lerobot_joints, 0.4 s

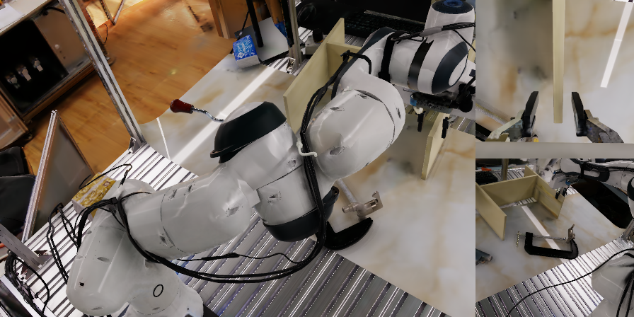R joints -61 61 61 -75 -53 106 39, 678 -281 159, 0 0 -100, 12 -99 0, 43. Camera -80 -531 992, 40 54 -74, 63 -75 -20
{"j1.pos": -60.8, "j2.pos": 60.7, "j3.pos": 61.1, "j4.pos": -75.2, "j5.pos": -53.2, "j6.pos": 106.1, "j7.pos": 39.0, "grip.pos": 53}

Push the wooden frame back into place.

{"j1.pos": -61.2, "j2.pos": 60.1, "j3.pos": 61.2, "j4.pos": -76.1, "j5.pos": -53.3, "j6.pos": 105.9, "j7.pos": 39.2, "grip.pos": 54}
